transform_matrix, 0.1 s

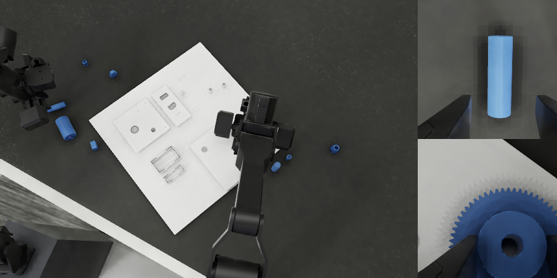R 508 -181 32, 52 7 -85, 13 -99 0, 30. L 376 347 54, 12 -13 -98, -75 -66 0, 30. Camera 185 -180 897, 27 11 -96, 34 -94 -1
right matrix: 0.843 0.133 0.522 0.508 0.113 -0.991 0.071 -0.181 0.526 -0.001 -0.850 0.032; gripper: 0.030
left matrix: 0.648 -0.752 0.118 0.376 -0.741 -0.659 -0.132 0.347 0.177 -0.002 -0.984 0.054; gripper: 0.030

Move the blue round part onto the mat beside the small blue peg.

right matrix: 0.843 0.133 0.521 0.508 0.114 -0.991 0.070 -0.182 0.526 0.000 -0.851 0.036; gripper: 0.023
